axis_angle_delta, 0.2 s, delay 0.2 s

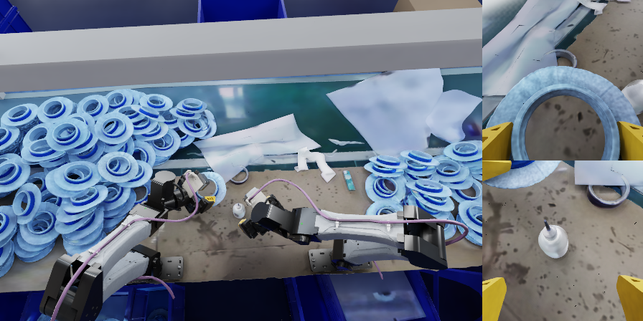R 146 -35 114, 49 46 -74, 66 -75 -3, 88. L 239 127 114, 48 -68 -55, -83 -55 -4, 78. Camera -117 0 956, 48 0 -88, -5 -100 -2

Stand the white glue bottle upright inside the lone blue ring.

right position: 0.2 -7.0 0.6; rotation: 0.16 -0.40 0.90 7.5; gripper: 8.9
left position: -2.2 -3.5 2.3; rotation: -0.01 0.25 0.97 14.6; gripper: 6.7
